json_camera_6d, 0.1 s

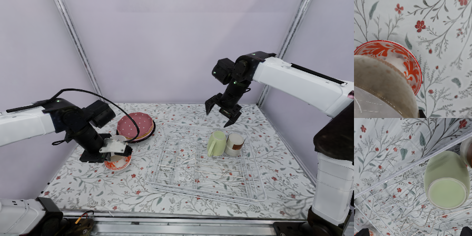R 167 1 566, -19 64 74, 72 60 -33, 86. L -262 153 512, 7 69 72, -3 73 -69, 4. Camera 579, -1 -77 -64
{"right": {"position": [0.167, 0.001, 0.566], "rotation": [0.662, -0.473, 0.582, 0.724, 0.603, -0.334], "gripper": 0.086}, "left": {"position": [-0.262, 0.153, 0.512], "rotation": [0.997, -0.024, -0.073, -0.033, 0.727, -0.686], "gripper": 0.004}}

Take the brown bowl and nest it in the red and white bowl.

{"right": {"position": [0.184, 0.035, 0.566], "rotation": [0.705, -0.450, 0.548, 0.709, 0.476, -0.521], "gripper": 0.086}, "left": {"position": [-0.268, 0.162, 0.523], "rotation": [0.999, 0.016, -0.040, -0.039, 0.728, -0.685], "gripper": 0.000}}
